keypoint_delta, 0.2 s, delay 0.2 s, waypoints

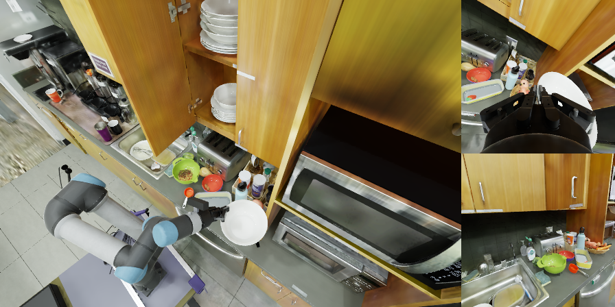R -24 846 381, 67 52 53, 74 -46 -49, 6. Camera 1316, 0 78 63, 100 0 0

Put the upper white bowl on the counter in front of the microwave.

R540555465508498493499503498
